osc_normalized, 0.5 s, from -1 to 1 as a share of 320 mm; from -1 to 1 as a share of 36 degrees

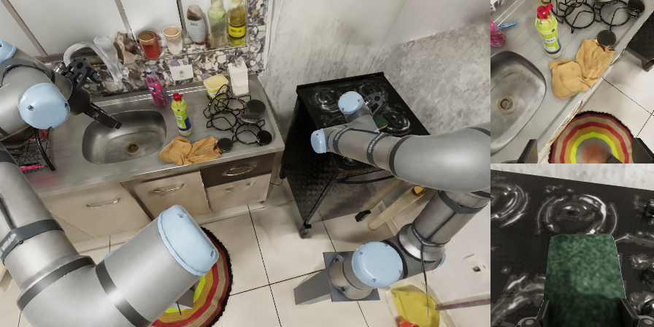R 573 -534 183, 29 -60 -74, -90 -44 0, 65. L 401 404 438, 30 -24 -92, -63 -78 0, 87. Camera -128 30 1039, 52 -3 -85, -3 -100 2

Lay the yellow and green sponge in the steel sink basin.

[0.000, 0.000, 0.000, 0.000, 0.000, 0.000, 0.44, 0.055, -0.044, -0.103, -0.134, -0.045, -0.687, -1.00]
